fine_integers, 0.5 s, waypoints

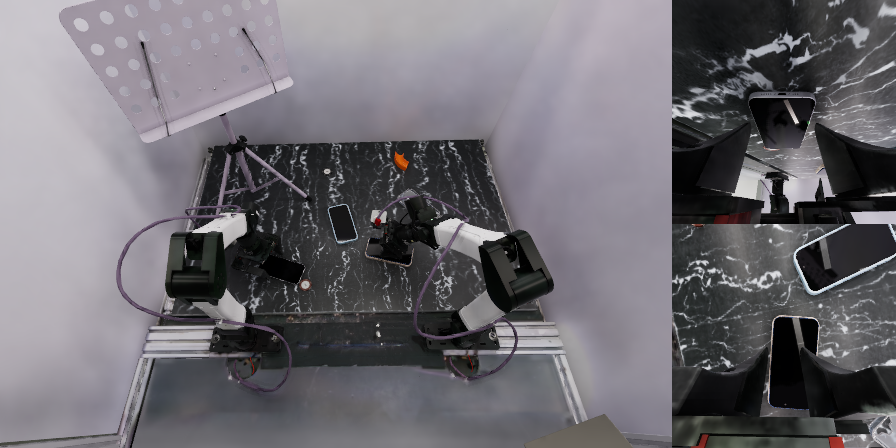R 266 -101 58, 12 73 -67, 98 -19 -3, 45. L 230 253 21, -4 -6 -100, 94 -33 -2, 84. Camera -180 25 960, 51 2 -86, 0 -100 -2
26559,-10130,5828,-19143,-15557,-8211,4472,22998,25253,2143,25369,18027,-1098,8444

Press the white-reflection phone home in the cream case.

28218,-8942,2667,-19980,-15369,-8242,4207,22789,25110,1377,25348,17763,-1339,8476
